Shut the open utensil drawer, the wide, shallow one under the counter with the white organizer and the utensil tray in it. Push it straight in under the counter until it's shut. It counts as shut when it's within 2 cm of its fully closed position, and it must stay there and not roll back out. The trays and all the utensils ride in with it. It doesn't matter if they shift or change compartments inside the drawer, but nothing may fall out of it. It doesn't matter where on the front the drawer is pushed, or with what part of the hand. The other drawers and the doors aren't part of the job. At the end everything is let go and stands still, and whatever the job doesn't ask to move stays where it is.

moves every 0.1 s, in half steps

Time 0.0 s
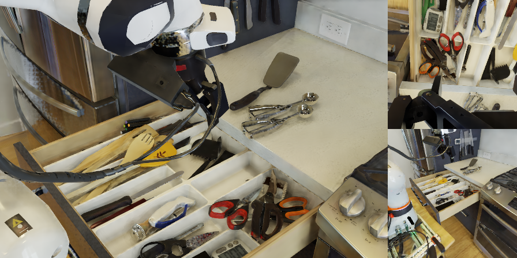C535 R505614423515596523426495567087e413533322

R491506509500500500460
R480510517500500500460
R464518531501502498460
R450524544501504498460
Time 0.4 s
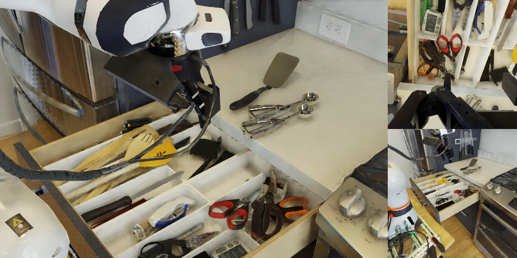C535 R503615425515596522426496567061e413533322

R438530554504504497460
R433534555504504497460
R429536554505506498460
R427536550505506498462
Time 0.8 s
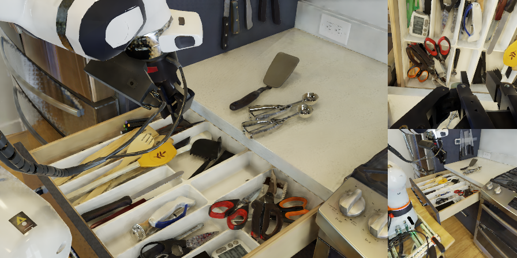C535 R493620432517596522426497567023e413533323

R425536549505506498471
R424536546505506498481
R423536544505506498490
R422536541503506499500
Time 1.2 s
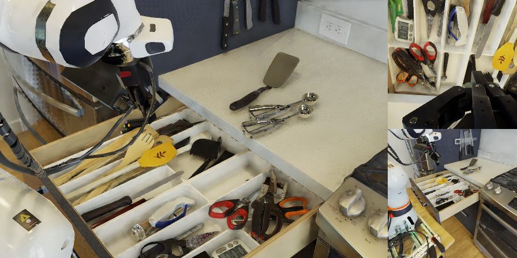C535 R481625438518596522427498569000e413533323

R421538535503506499500
R420538533504506500500
R419540530505504498500
R416540526505504498500
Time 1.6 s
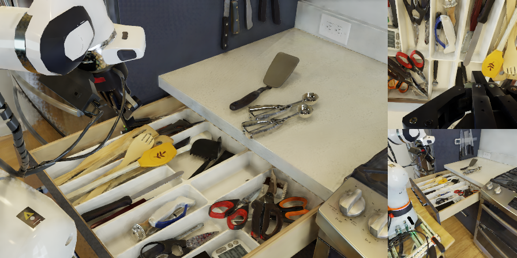C535 R469631443520595522428499570000e413533324

R416540524505506498500
R416540519504506500500
R415540517504506500500
R417542513504506500500
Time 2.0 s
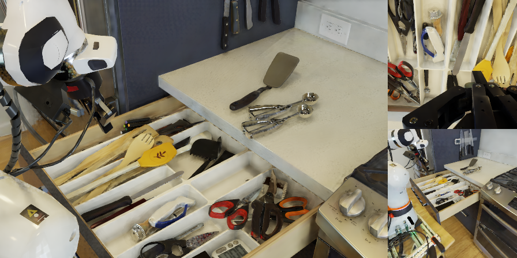C535 R457637445521595522430499571000e412533324

R416542510504506500500
R415544508503504499500
R417546504503504499500
R416546501504506500500
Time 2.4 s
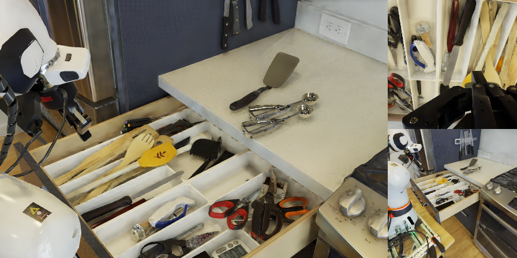C535 R445643446523595522431500572000e412532325

R418548498504506500500
R417548495504506500500
R419550492504504500500
R420552490504504502500
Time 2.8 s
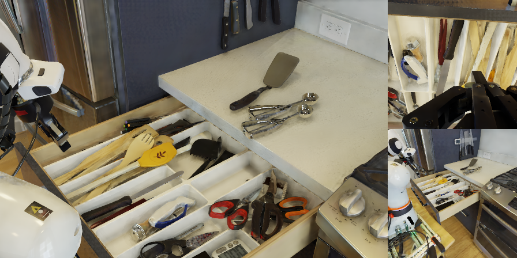C535 R433650445525594523432500573000e411532327

R421556488504506502500e482500522
R423558487504506502500e478500525
R427560485502506501500
R435560486503506499500
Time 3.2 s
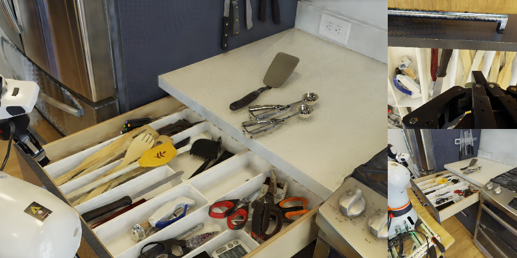C535 R421658441526594523433500574000e408532329

R438562488503506499500
R438566488502506501500
R440570489501506503500
R442572490501508503500
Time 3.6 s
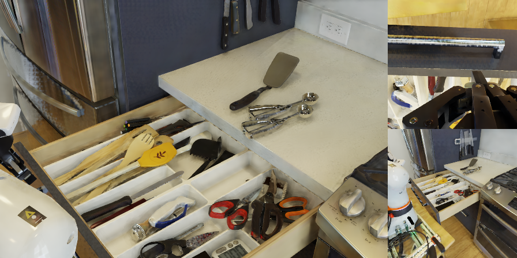C535 R413668437529593524434501575000e404533334

R447578493501508503500
R453578496501506503500
R465558502
R473552504
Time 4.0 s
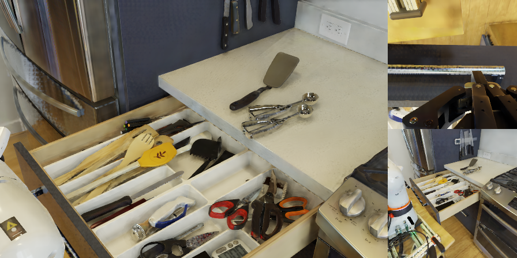C535 R408679435530593524435501576000e398535343

R478546507
R481546506501504503500
R483540507
R486534509
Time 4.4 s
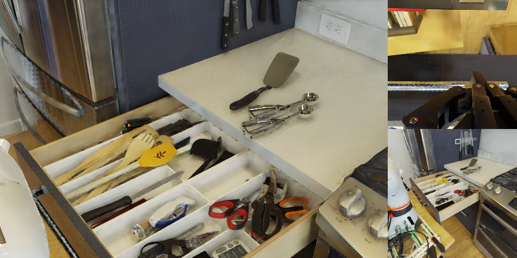C535 R406686434530593523436501577000e395536349

R490526511
R494522512
R494520512
R494520512e475518518
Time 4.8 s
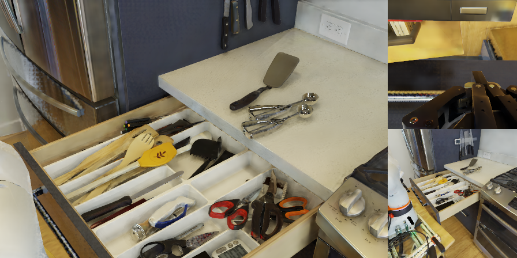C535 R406689434529593522437501577000e393538353

R495520513e473520517
R496516516
R500510518
R501504521
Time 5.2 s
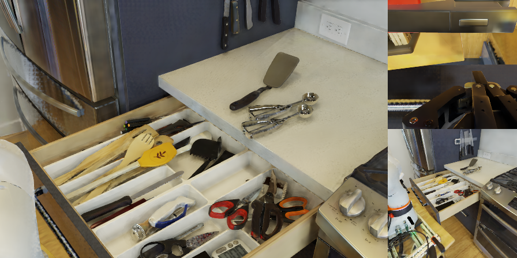C535 R405691433529593522438501578000e391539355

R502502519
R500500518
R500500518
R501500516
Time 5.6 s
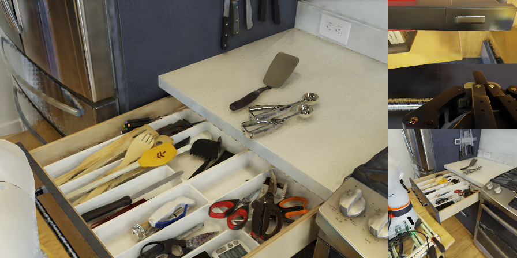C535 R405691434528593523437500578000e391539355

R501500512
R501502507
hold
hold
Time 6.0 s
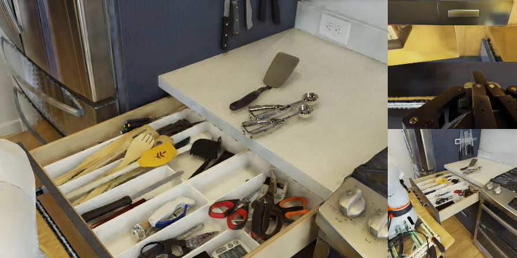C535 R405692436529593524437500577000e389540356

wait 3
R507500504
R513504509
R525506517
R531506523500502500500
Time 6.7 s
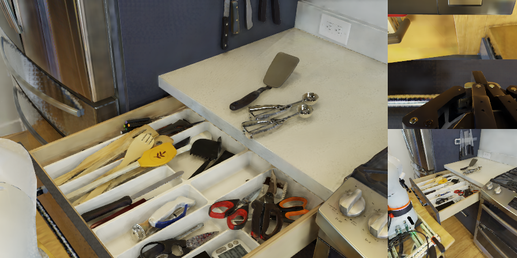C535 R407692437529593524437500578000e389541358

R540504532
R545502539
R557502547501500498500
R571498559e506508562
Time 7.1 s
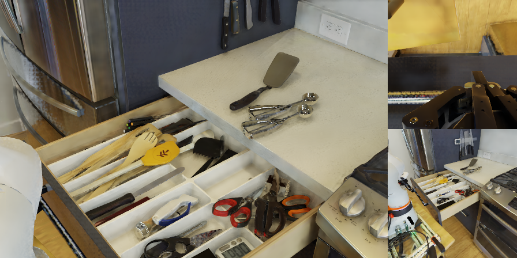C535 R413693441529593523438500578000e390541364

R582496567502498496500
R588496570
R588496573503500495500
R588494573505500496500
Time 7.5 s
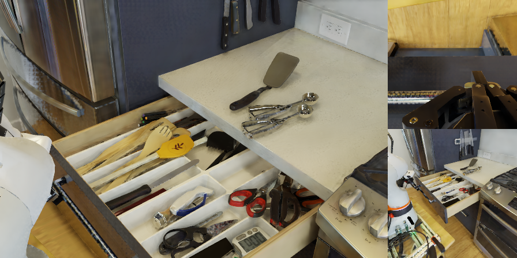C535 R423693450529593523437500578000e392542374

R587496572505500494500
R587496572504500493500
R585496571503498495500
R585496571503498495500
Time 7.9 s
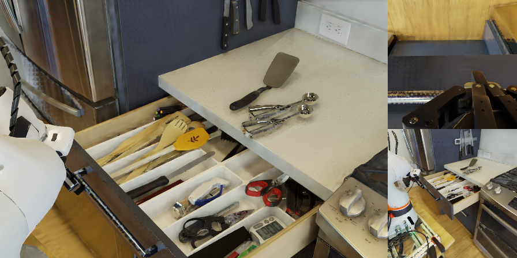C535 R434693458531592524438500578000e396543384

R585496571503498495500
R585496571505498496500
R587498572505498496500
R587498572505498496500
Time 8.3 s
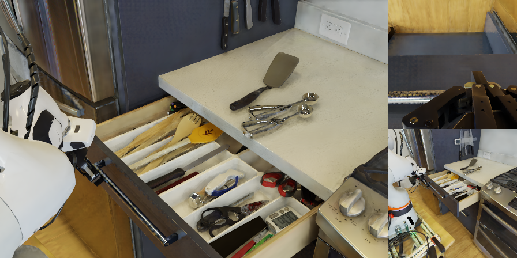C535 R444693467531592525438500578000e401545393

R586496574503498495500
R586496574503498495500
R585496576504498493500
R585496576504498493500
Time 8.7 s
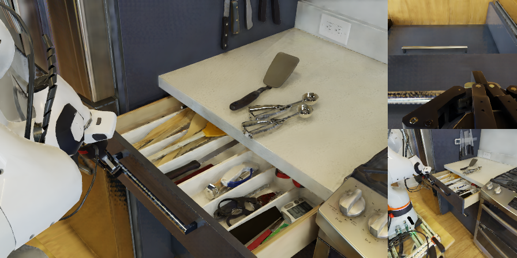C535 R455693475532591525438500578000e407547400

R587496576505498496500
R587496576505498496500
R586494578505498496500
R586492578505498496500
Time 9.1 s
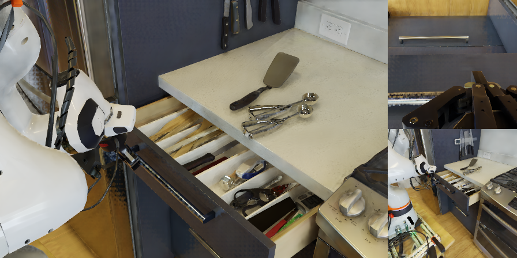C535 R466694483533591526438500578000e414549407

R585492580503498495500
R586492581503498495500
R586492581503498495500
R586492581503498495500
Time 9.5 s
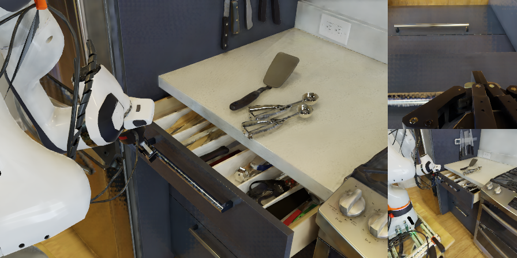C535 R476694492534590527438499578000e421552412

R586492581
R586492581
R586490581
R585490580501498494500
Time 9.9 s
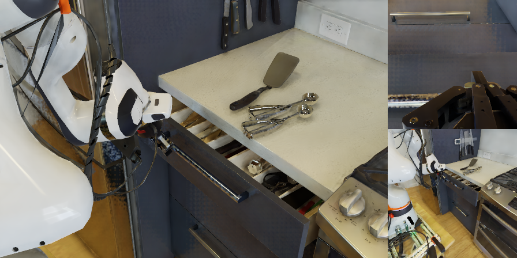C535 R486695500534590527438500578000e428556417

R567486566503498495500
R565482565504498493500
R562482564504498493500
R557482559503498495500
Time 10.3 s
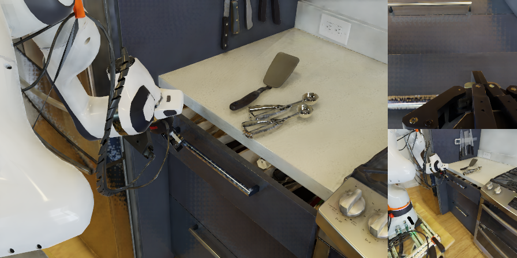C535 R493695505535589528438500579000e432559420

R552482556503498495500
R548482552
R541482546
R535482541
